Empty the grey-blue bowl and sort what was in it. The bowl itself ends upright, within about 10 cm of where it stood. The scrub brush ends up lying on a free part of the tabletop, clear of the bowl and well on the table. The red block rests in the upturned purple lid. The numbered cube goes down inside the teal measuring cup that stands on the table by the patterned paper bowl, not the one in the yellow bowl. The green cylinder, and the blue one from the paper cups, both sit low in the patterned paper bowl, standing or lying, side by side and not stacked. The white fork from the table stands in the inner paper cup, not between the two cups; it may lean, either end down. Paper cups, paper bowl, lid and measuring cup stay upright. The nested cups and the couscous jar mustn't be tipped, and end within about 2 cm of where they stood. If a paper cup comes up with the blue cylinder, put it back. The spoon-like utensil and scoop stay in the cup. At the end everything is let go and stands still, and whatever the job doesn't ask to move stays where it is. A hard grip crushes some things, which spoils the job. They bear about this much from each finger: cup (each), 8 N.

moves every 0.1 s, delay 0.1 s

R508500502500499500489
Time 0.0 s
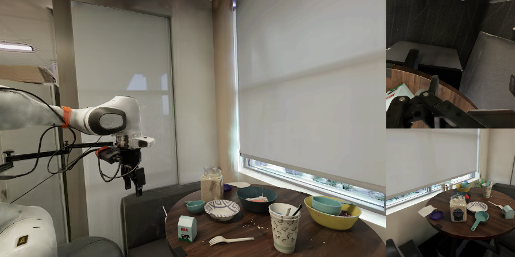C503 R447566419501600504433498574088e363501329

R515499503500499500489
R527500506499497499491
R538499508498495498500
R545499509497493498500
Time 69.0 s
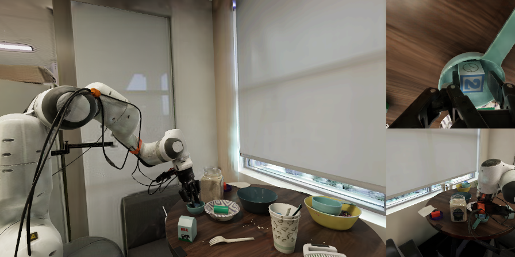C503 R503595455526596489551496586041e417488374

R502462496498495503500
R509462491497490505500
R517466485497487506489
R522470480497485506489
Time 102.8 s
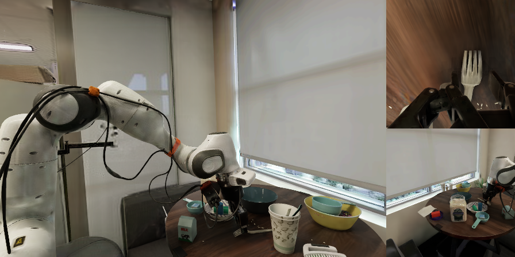C503 R544598412522598502487500599044e428490369

R505512501
R505512501
R505512501
R505513501
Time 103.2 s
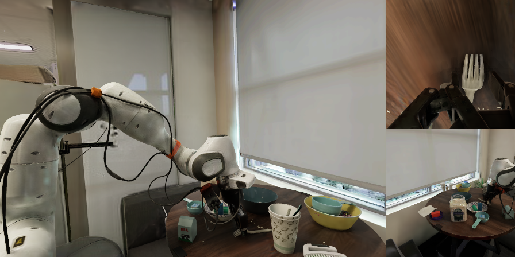C503 R544600412522598502487501599044e428490369

R505513501
R505513501
R505513501
R500500500
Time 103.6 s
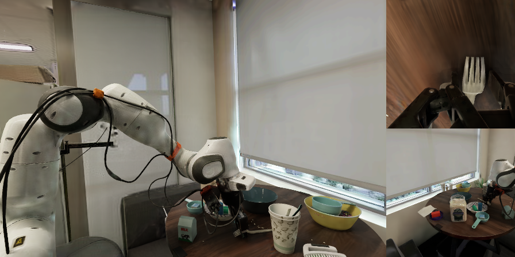C503 R544601412522597502486501599044e429490370

R500500500500500500500
hold
hold
R500501499500500500460
R500502499500500500460
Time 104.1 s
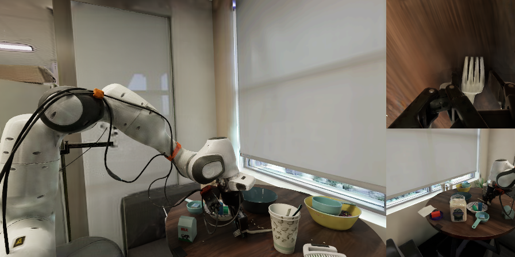C503 R544601412523597502486501599042e429490370

R500502499500500500460
R500503498500500500470
R500503498500500501473
R500503498500500501473
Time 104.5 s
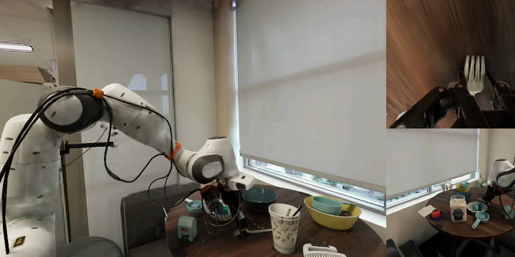C503 R544601413523597503486500599027e429490370

R500503498500500501473
R500503499
R499503499
R499503499
R499503499
R499503500
R499503500
R500496499
R500488498
R501480497497497500490
R501472496494494500490
R503461496489489500490
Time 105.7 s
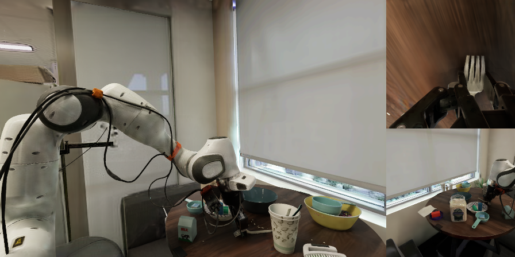C503 R544601411522597502486501599027e429490369

R506452496485485500490
R508447496483482501490
R510447496482481501490
R511449495481480502490
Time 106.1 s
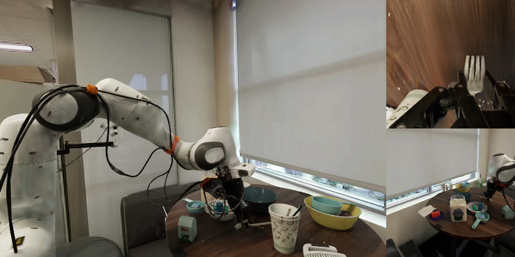C503 R545591409522597492472514595027e427489369

R511451495480480502490
R512452495480480503490
R513453495480480504490
R515455495480481505490
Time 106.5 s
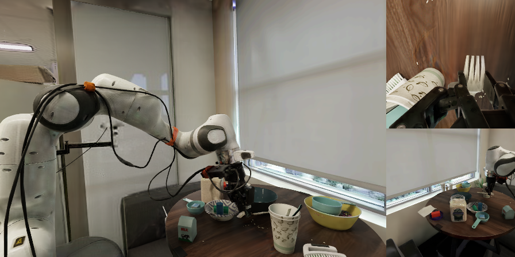C503 R546580406521595478453529583027e427489369

R517457495480481505490
R518458496480482506490
R518459496479482506490
R519459495479482507490
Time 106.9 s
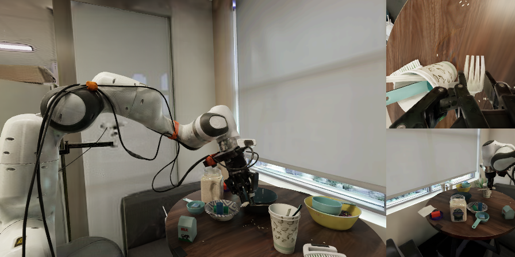C503 R548570402521591465436540566027e428490371

R519459495479482508490
R519459495480483509490
R520458495480484510490
R520458494480484510490
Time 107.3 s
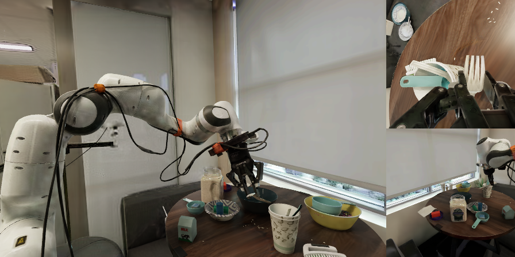C503 R551561398520585452422543545027e432492375

R520458494480484511490
R520459494480485511490
R521459493480485512490
R521460493480486512490
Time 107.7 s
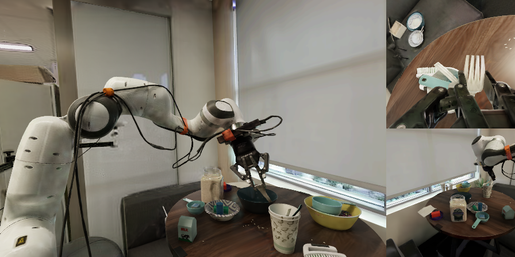C503 R555553393519578440411539523027e437495379

R522460492481487513490
R523461491481487513490
R525462489481488514490
R527465487481489514490
